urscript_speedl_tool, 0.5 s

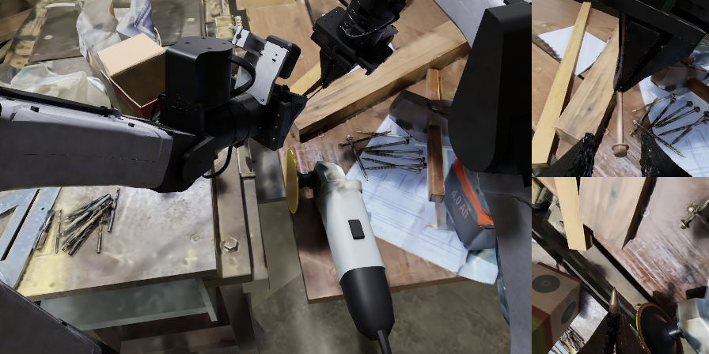R 69 418 537, -37 92 14, 71 37 -60, 4. L 14 401 477, 62 35 70, 75 -1 -66, 31. Camera 567, -4 77 64, 100 6 0

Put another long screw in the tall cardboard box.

speedl(in_tool([-0.002, 0.000, -0.002, 0.00, -0.01, 0.00]), a=5) # right
rq_move(255) # right
speedl(in_tool([0.001, -0.002, -0.001, 0.00, 0.00, 0.00]), a=5) # left
rq_move(169) # left
